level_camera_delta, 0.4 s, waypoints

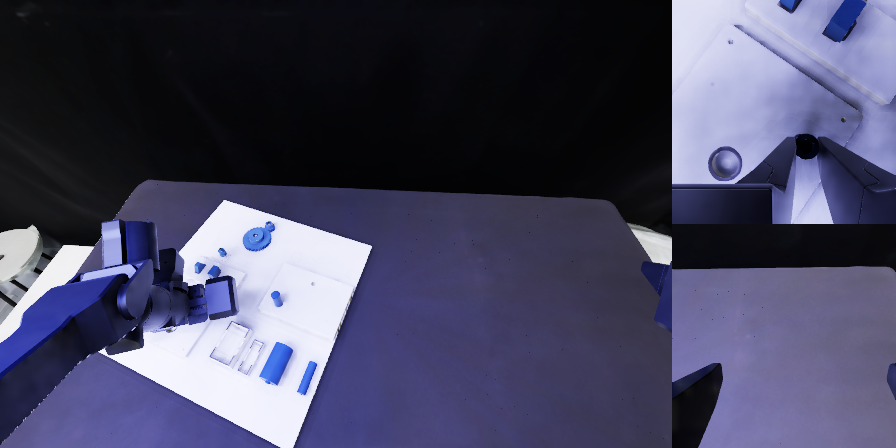R 360 270 147, 8 64 76, 99 0 -10, 86. L -260 493 211, -9 91 39, 97 0 23, 9. Camera 543, -1 78 63, 100 2 0

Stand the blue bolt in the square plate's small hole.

R500500500500500500500 L499505501500499500491
